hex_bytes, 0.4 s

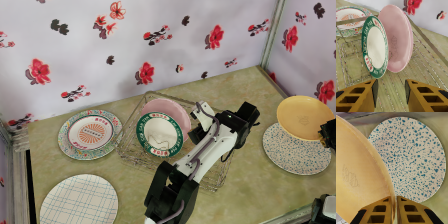R 518 820 638, -9 86 51, 33 51 -80, 3. L 92 756 628, -49 57 66, 74 -12 66, 33. Camera 964, 0 73 68, 100 0 0

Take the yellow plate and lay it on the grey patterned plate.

8438D98937B17A786BFFF77C81C8C584F8708A2A65
